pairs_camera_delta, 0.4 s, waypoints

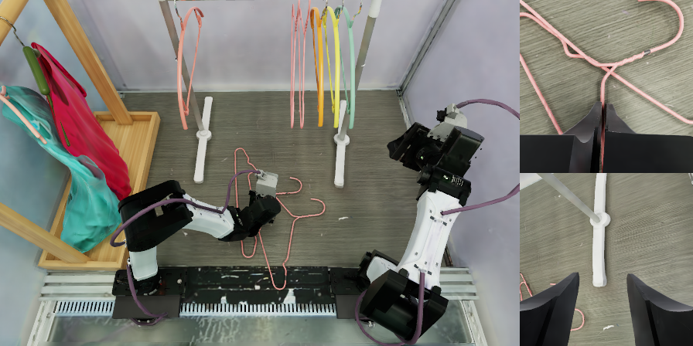R 366 -66 817, -2 -54 84, 93 30 21, 49. L 28 97 1005, 33 -41 85, 94 26 -24, 3. Camera 941, -1 -49 -87

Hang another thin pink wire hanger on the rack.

R: position x=+0 y=+0 z=+0 rotation rx=+0.0 ry=+0.1 rz=-0.1 grip=+1 | L: position x=+7 y=-41 z=-111 rotation rx=+4.4 ry=+16.1 rz=-3.9 grip=-3
